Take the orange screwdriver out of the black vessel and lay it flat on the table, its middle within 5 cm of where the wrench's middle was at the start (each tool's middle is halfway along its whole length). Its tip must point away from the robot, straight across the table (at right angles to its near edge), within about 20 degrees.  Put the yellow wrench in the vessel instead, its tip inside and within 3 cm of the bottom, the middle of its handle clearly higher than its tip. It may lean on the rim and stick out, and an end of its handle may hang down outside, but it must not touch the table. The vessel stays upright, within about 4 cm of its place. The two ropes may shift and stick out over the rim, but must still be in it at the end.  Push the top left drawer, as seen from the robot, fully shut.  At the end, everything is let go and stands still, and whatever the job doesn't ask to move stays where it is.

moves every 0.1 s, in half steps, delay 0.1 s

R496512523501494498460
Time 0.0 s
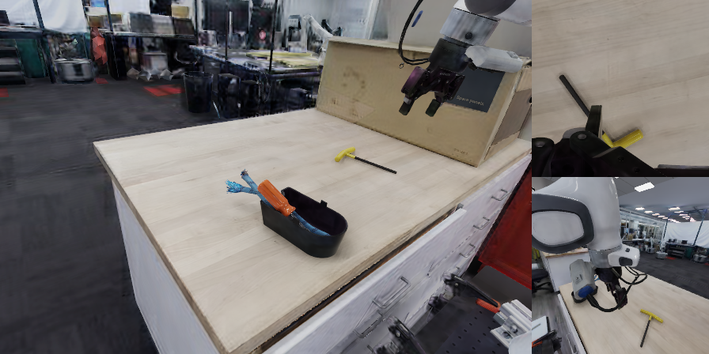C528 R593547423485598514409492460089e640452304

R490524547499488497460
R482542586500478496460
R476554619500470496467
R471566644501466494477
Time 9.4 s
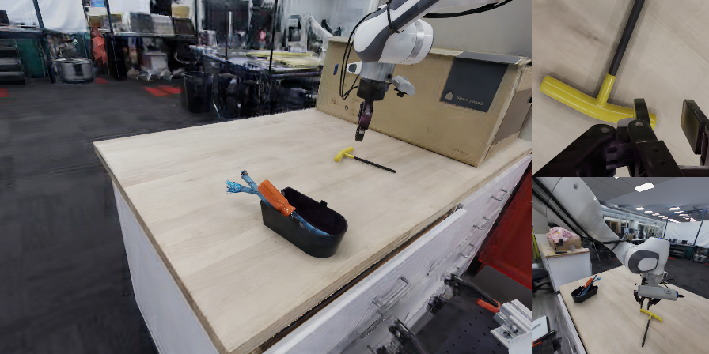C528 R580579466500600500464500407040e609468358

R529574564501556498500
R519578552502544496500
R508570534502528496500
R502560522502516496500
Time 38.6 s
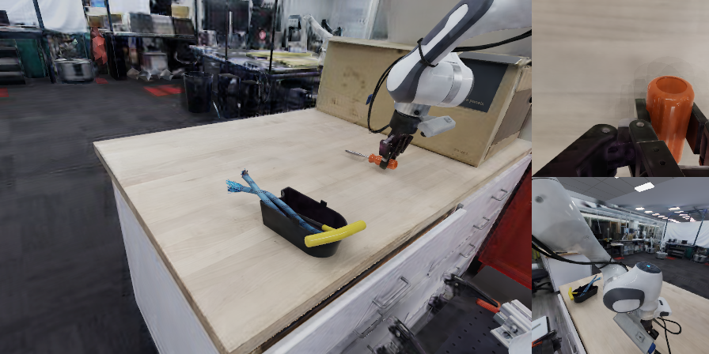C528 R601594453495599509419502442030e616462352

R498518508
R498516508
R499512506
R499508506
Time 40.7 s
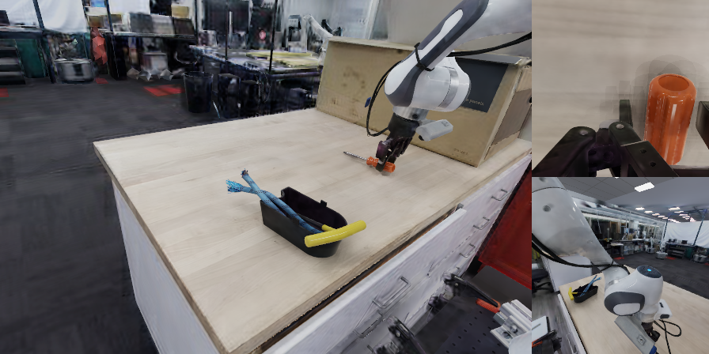C528 R601596455494599510419501441052e617462353

R514410474499498506500
R530390446497498510500
R560408399497496519500
R583436358495494525500
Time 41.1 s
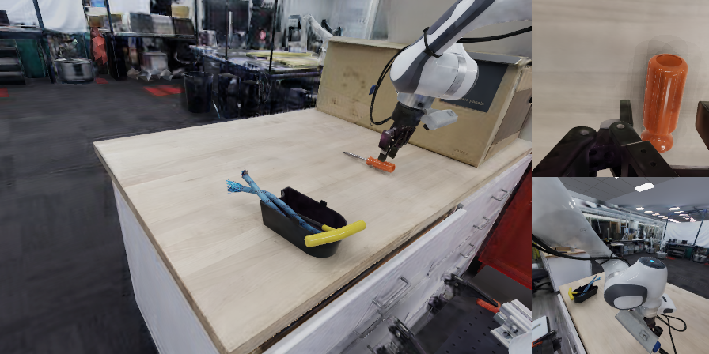C528 R603585454490599511420498440051e621459346

R595470328494494531460
R595490315495492534460
R587502313497492535460
R580508318499492536462
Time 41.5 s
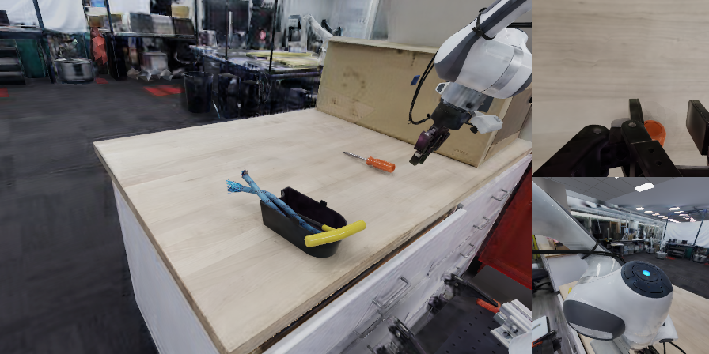C528 R619584433475596508423485438028e630453331

R572512323499492536472
R567512329500492537482
R554508352501492532492
R540504374501492530500
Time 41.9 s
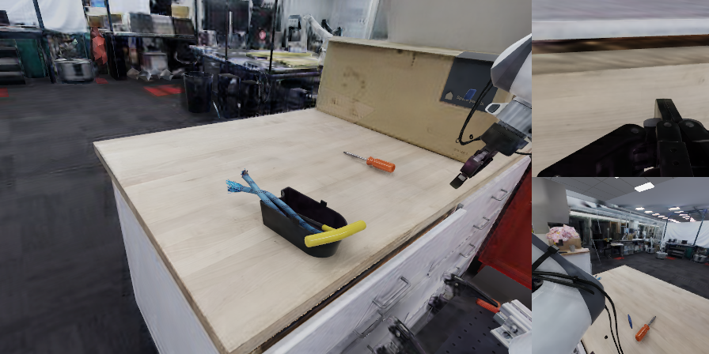C528 R633588409461592506428473436000e637452318

R514496416502494522500
R497492451501496514500
R487490474500496509500
R485492482499496506500
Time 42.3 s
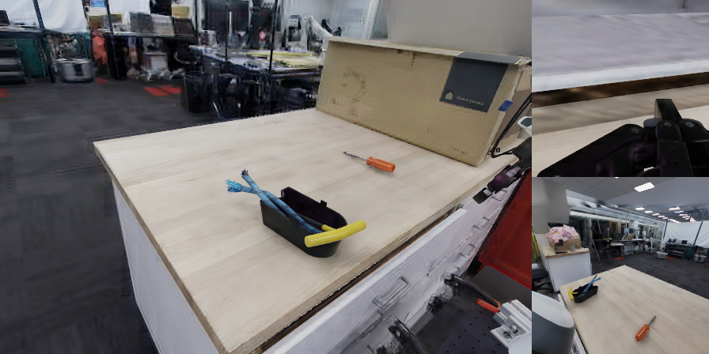C528 R637588401454588507431469435000e640452311

R486492483
R488492484
R491494488
R494494490
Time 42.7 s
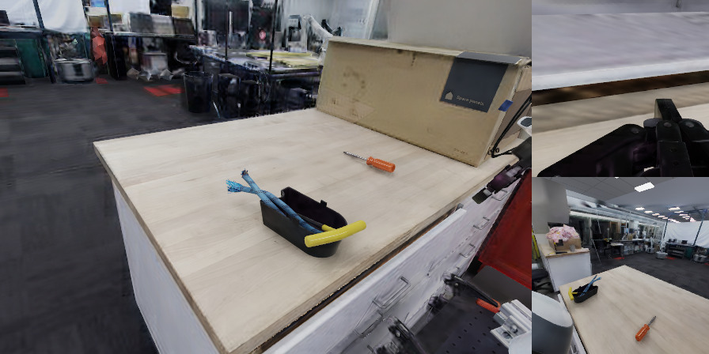C528 R635588400452588506432467435000e640452310

R497498494
R500498496
R501500498
hold
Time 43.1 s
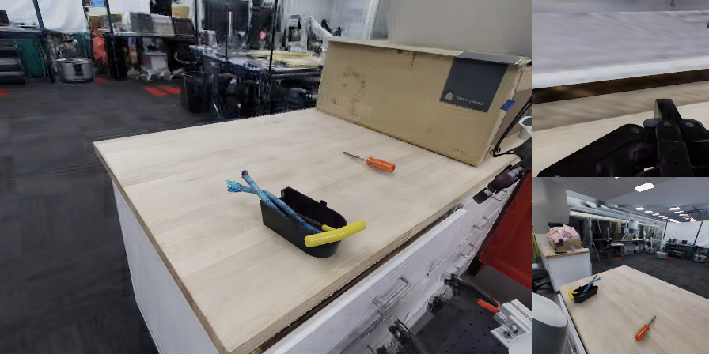C528 R635587399451587506433467434000e641452309

hold
hold
R498528504
R496556507
R496586511
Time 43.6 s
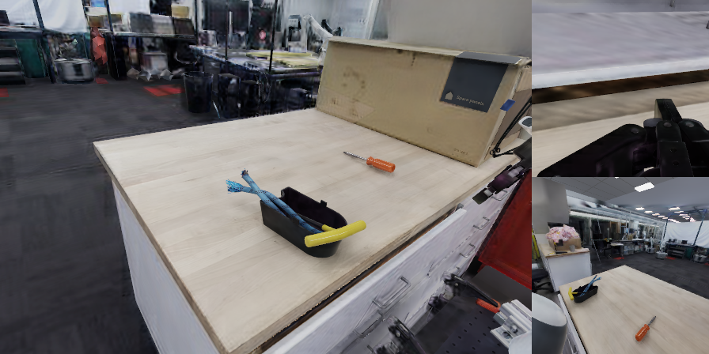C528 R634588399451587506433466434000e641452310

R500612516
R508624514499500493500
R517624514498500492500
R523618517499500490500
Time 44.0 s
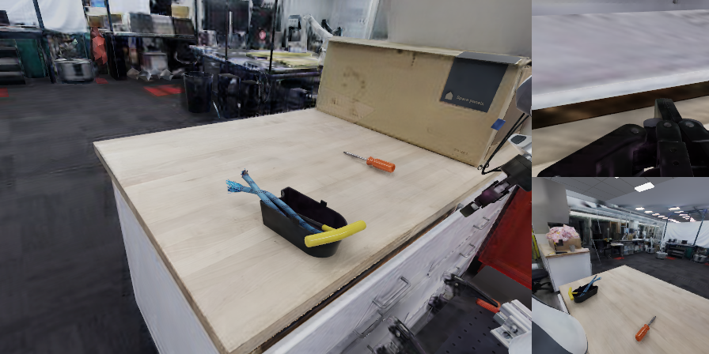C528 R630601399448585507433464435000e637453326

R524614518499498490500
R518592526499498490500
R508574532499498490500
R495550538499498493500
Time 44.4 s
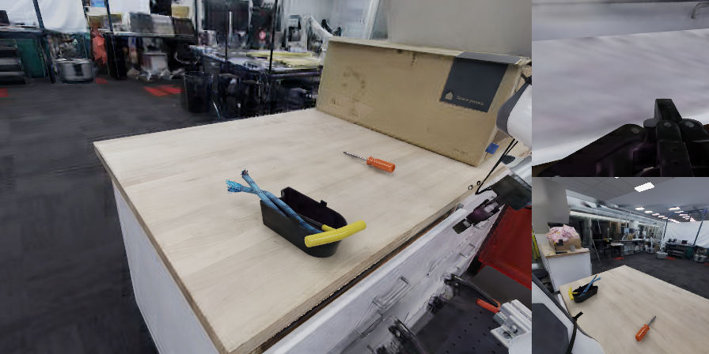C528 R632613400450586506432465435000e632456342

R488532542
R486522542
R483518543
R479516546
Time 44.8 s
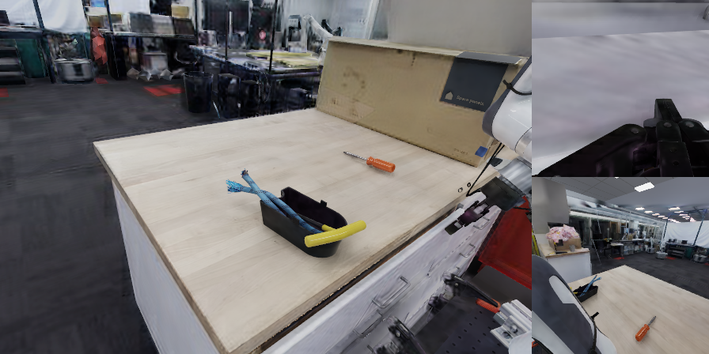C528 R630615404451587505433466434000e629459347

R475514550
R479514543
R484514537
R491514529
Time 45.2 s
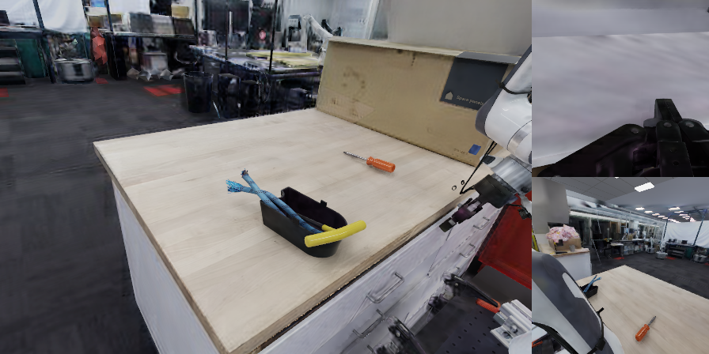C528 R628615407451587505434467433000e627459349

R494514524498506499500
R496514520498506499500
R496512520498506499500
R494512519
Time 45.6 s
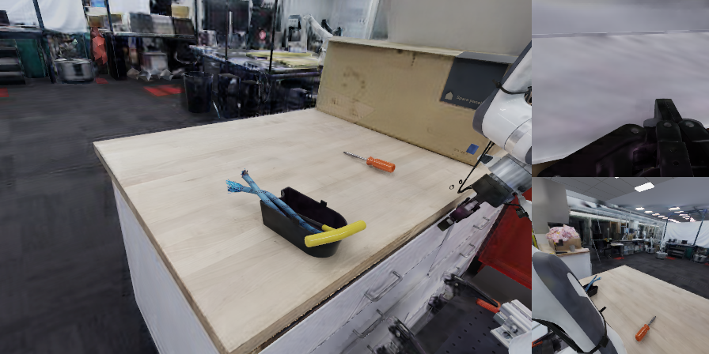C528 R628616408451587506433467433000e627460350

R496510516
R496506511
R496500511
R496498511
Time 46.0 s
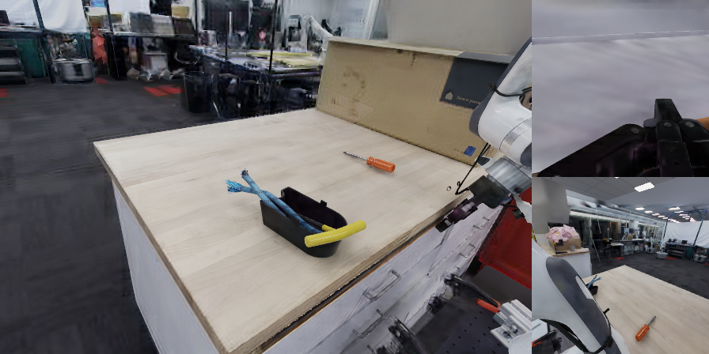C528 R628617408452587505432467434000e626461352

R496496511
R494496511
R494496511
R496496511
R496496511
R494496511
R494496511
R508490493
R521482475
R529460464
R538436452
R533396448502500501540
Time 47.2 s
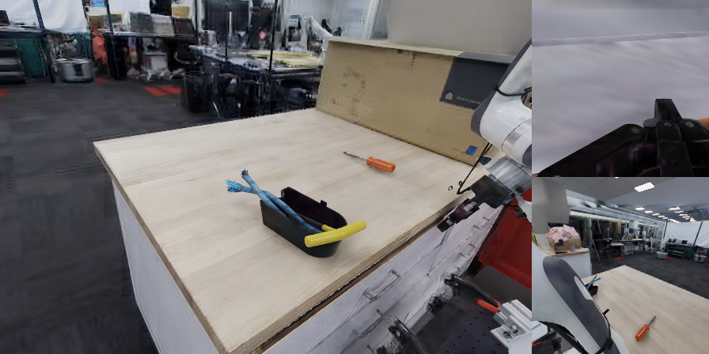C528 R630615408453588505432467435000e628459347

R524362449504500502540
R510342453504502505540
R500332454506502506540
R492352452507502508540
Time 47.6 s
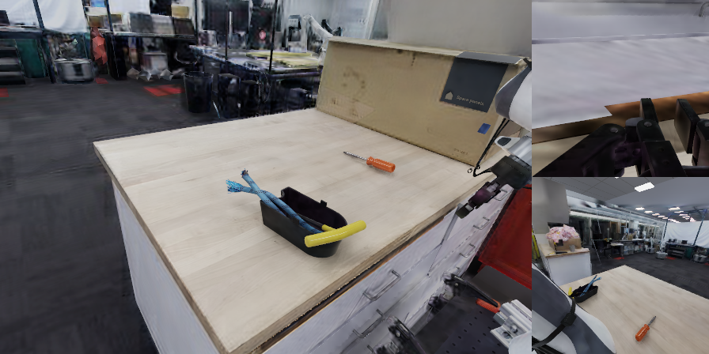C528 R635600406454589503432467435026e635454331

R493374450506502506540
R491422454504500505540
R491462458501498503539
R491492463499498502529
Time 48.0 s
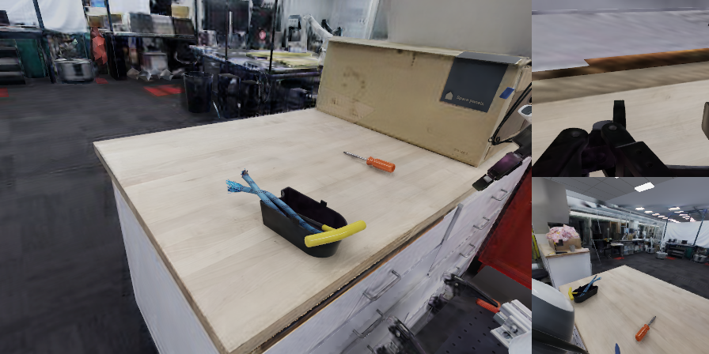C528 R635580404452587508431468435069e642452308

R492508464498496499520
R496510466496496498510
R497510469
R498504474
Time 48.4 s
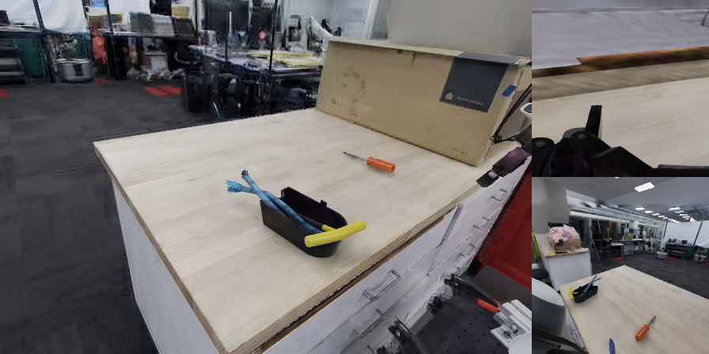C528 R635581402452588506432467435089e642453305

R500500484
R499496493
R499496497
hold
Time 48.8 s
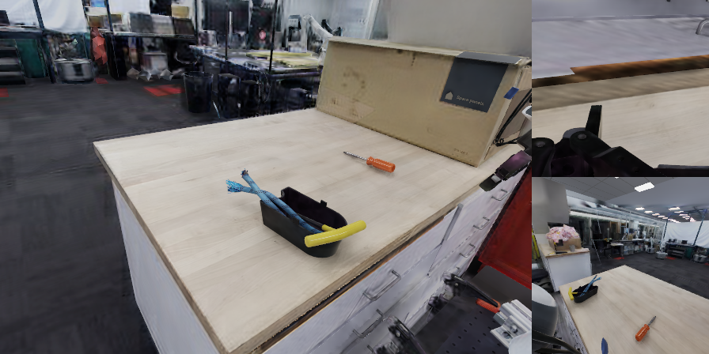C528 R635581400452588506432467434089e642453303

hold
hold
hold
hold
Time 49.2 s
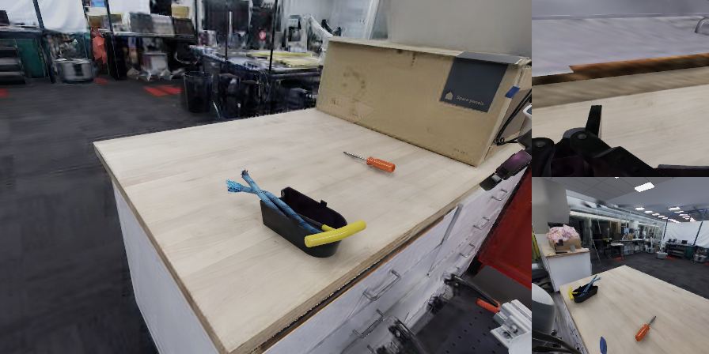C528 R634581400452587506432467434089e642453302

hold
hold
hold
hold
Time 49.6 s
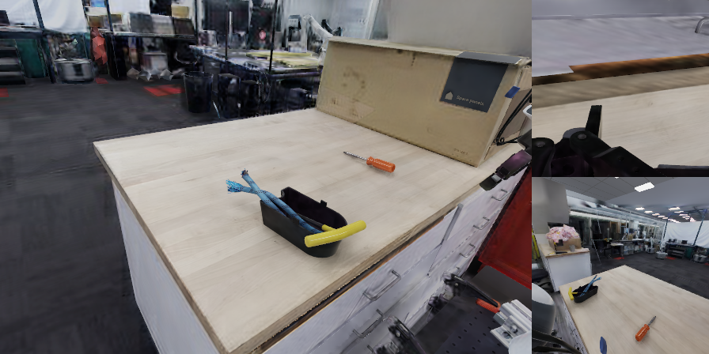C528 R634581400452587506432467434089e642453302

hold
hold
hold
hold
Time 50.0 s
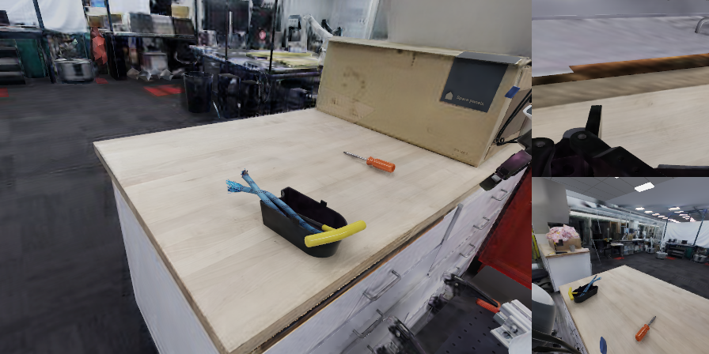C528 R634581399452587506432467434089e642453302

hold
hold
hold
hold
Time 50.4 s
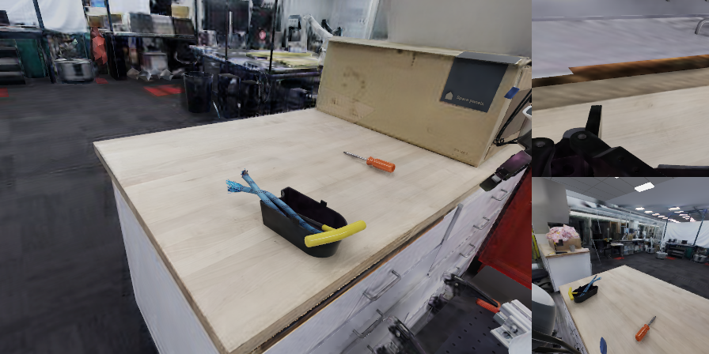C528 R634581399452588506432467435089e642453302

done
